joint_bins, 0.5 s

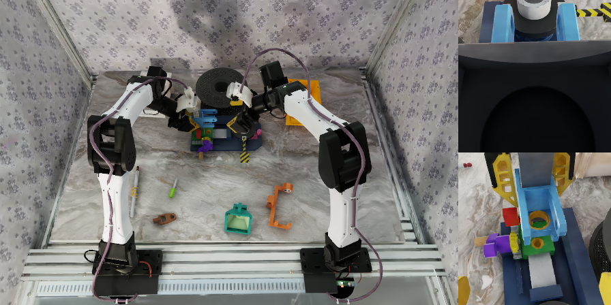R joints 22 118 97 -35 -44 -46, 425 -9 165, 12 80 -59, 99 -14 1, 80. L joints -10 130 108 -60 49 79, 444 114 106, -1 -75 -66, -100 2 0, 40. Camera -161 -6 947, 49 1 -87, -1 -100 -1

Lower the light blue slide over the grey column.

128 128 128 128 128 128 220 130 130 133 124 130 129 178
